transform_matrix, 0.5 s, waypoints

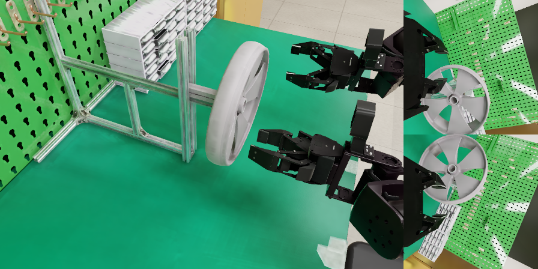R 592 -113 304, 100 9 -4, 10 -91 40, 68. L 589 150 284, 100 -1 -1, -1 -96 -27, 69. Camera 512 571 751, 28 -62 -73, -91 -41 0
right matrix: -0.001 0.097 0.995 0.592 0.397 -0.913 0.090 -0.113 0.918 0.395 -0.037 0.304; gripper: 0.068
left matrix: 0.007 -0.015 1.000 0.589 -0.268 -0.963 -0.012 0.150 0.963 -0.268 -0.010 0.284; gripper: 0.069

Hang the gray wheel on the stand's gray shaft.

right matrix: -0.001 0.105 0.995 0.569 0.403 -0.910 0.096 -0.113 0.915 0.401 -0.041 0.302; gripper: 0.070
left matrix: 0.009 -0.016 1.000 0.566 -0.274 -0.962 -0.013 0.149 0.962 -0.274 -0.014 0.282; gripper: 0.070
